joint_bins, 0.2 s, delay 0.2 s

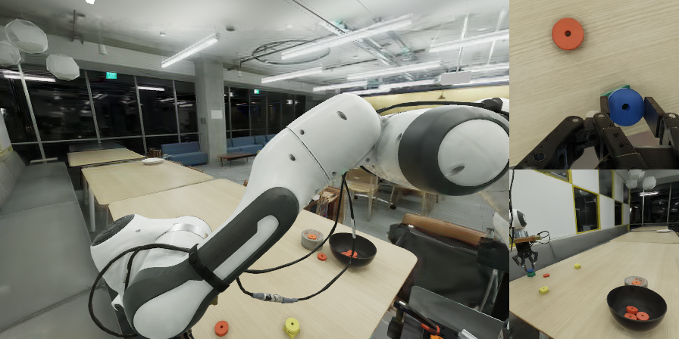R joints 37 47 7 -81 -15 113 -20, 506 424 49, -9 -28 -96, -95 33 -1, 36. Camera 168 558 547, 70 -68 -24, -70 -72 -1

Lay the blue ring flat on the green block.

127 127 129 126 127 129 129 0
